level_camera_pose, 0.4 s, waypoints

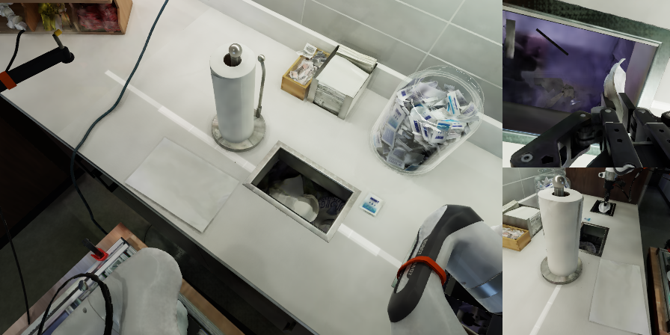R 464 795 131, -2 100 1, -91 -2 40, 12. Camera 853, 1 89 46, 100 -1 0
R616699283498600501409498540012

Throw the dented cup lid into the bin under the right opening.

R621702282500600500409500542053
